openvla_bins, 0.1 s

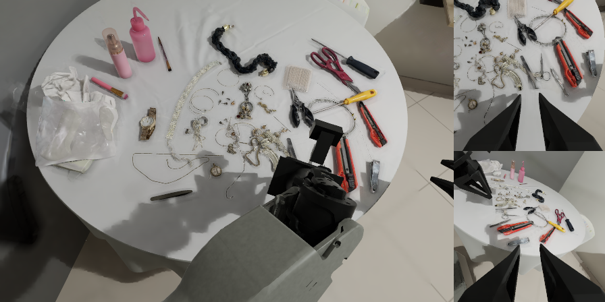R 389 39 470, -67 -40 62, 58 -80 11, 34. L 136 42 501, 16 -14 98, 94 33 -10, 31. Camera 526, 4 -49 -87

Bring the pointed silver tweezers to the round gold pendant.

128 128 128 130 128 124 94 136 130 130 127 130 126 86
